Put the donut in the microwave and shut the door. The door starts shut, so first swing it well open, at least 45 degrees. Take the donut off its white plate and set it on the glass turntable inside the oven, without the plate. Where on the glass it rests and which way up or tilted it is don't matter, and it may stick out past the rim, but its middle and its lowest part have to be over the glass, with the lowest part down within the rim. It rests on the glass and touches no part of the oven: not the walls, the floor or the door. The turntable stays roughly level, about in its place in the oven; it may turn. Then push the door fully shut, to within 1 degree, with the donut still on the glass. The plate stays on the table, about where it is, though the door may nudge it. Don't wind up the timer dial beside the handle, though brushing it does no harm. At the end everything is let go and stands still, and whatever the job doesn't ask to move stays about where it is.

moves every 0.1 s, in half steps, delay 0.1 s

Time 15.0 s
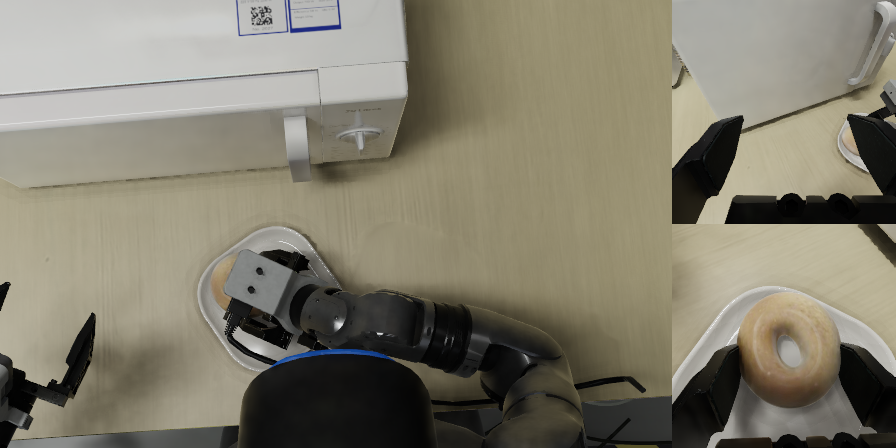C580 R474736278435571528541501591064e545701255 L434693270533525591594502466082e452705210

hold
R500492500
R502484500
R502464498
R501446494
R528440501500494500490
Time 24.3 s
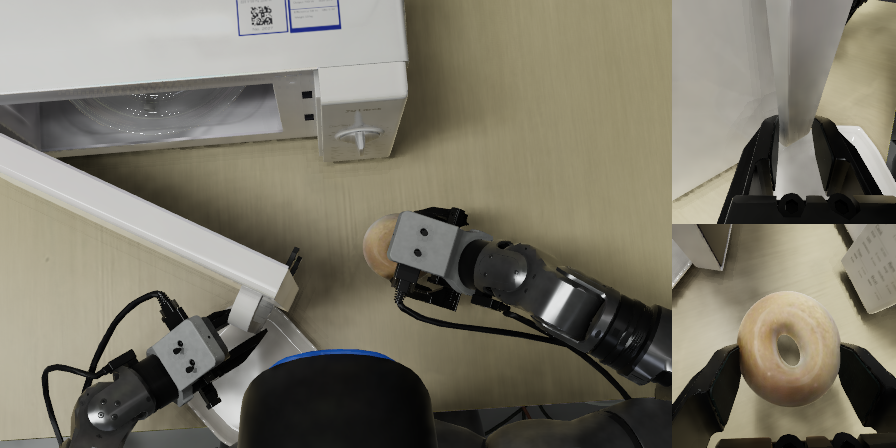C580 R517723286441576526531492595064e578677249 L480715266575544550554502416023e437685199

L496504497
L496504497
L498504498
L498504498
L498504498
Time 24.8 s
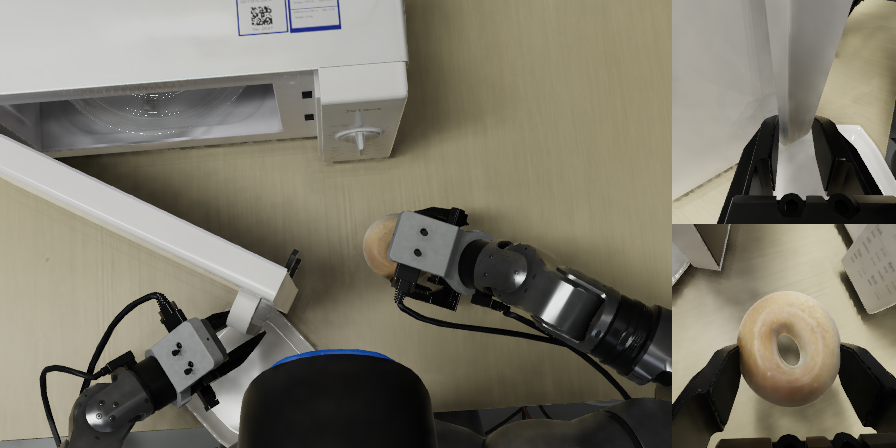C580 R517723286441576526531492595064e578677249 L480715266575544549554502416023e437685200

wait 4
L505502507498496500490
L510502516498492500490
L522500540498484500490
L531500558498478500490
L536500575498470500490
L537500583498466500490
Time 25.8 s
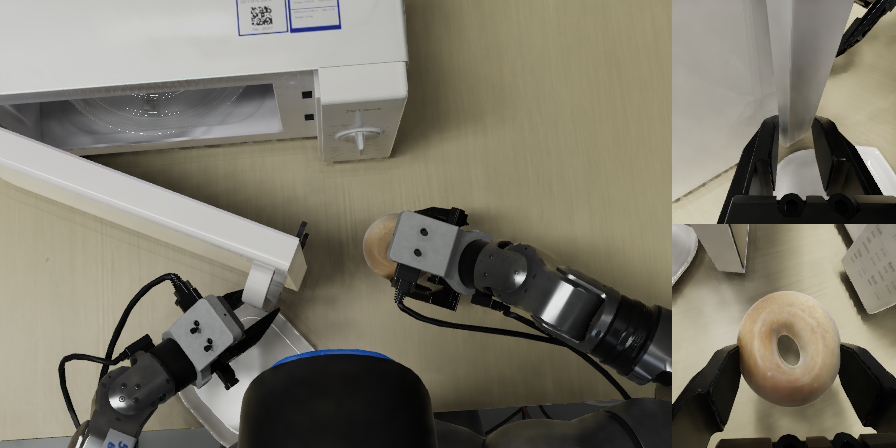C580 R517723286441576526531492595064e578677249 L485715275569544557563502423023e439693208

L533500593498462500490
L530500600498460500490
L523500595498462500490
L517500590500466502490
L511500569500476502490e540518565
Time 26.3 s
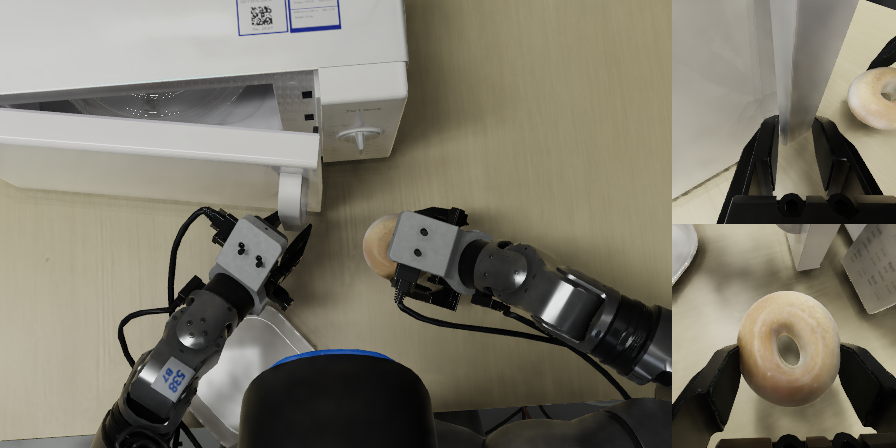C580 R517723286441576526531492595064e578677249 L491715294552544573581500441024e447706226

L507500556502480502490e528508551
L504500539502488502490
L503498531500490502490
L503498521500494502490
L501498516
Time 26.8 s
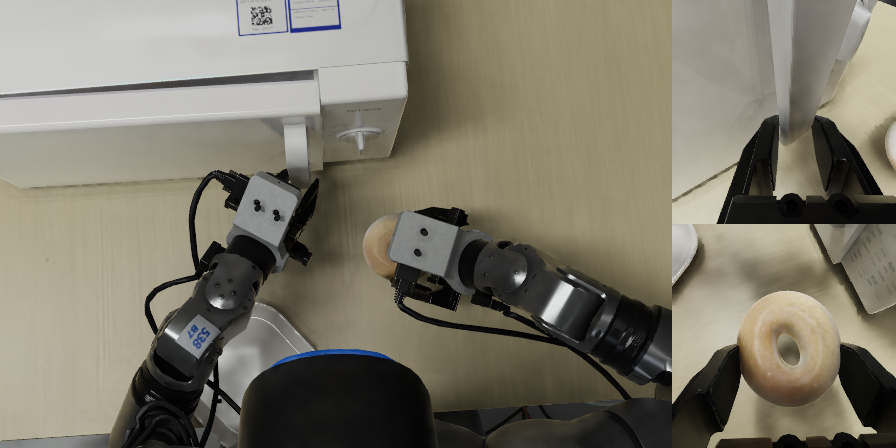C580 R517723286441576526531492595064e578677249 L492714305542544579588501452023e454709235

L502498511502498500523
L501498506502498500523
L503492507504500501518
L508476512509500497500
L508476512509502497500
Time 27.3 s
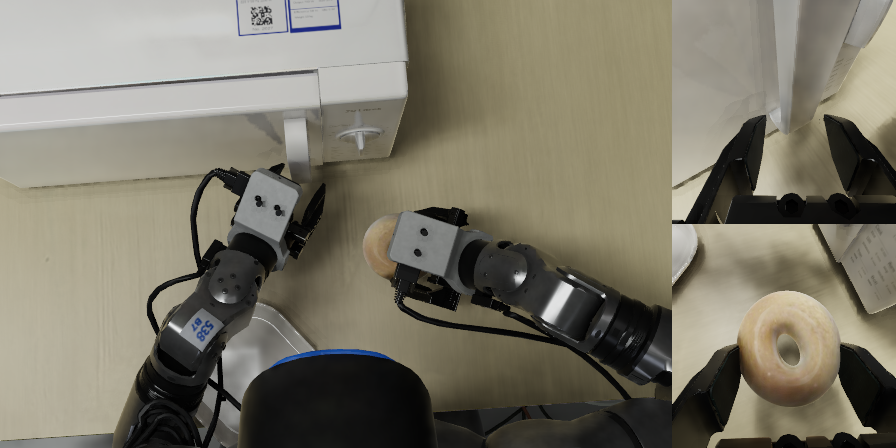C580 R517723286441576526531492595064e578677249 L491718305540549578589501454045e454709236

L508476512511502498500
L507480509509502497500
L497486493506500499500
L487492480
L469496446502502500500
